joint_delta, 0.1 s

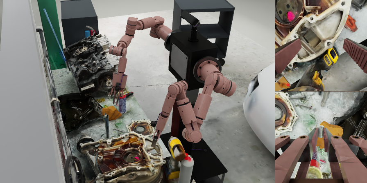R joints 10 103 0 -28 94 73 -7, 479 4 148, 27 17 -95, 87 -47 16, 12. L joints -119 -65 100 -140 -49 137 -21, 389 451 165, 26 1 -96, -62 -77 -18, 81. Camera 860 1474 1263, -28 -78 -56, -94 34 0

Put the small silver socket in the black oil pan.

R470432509507513435584488
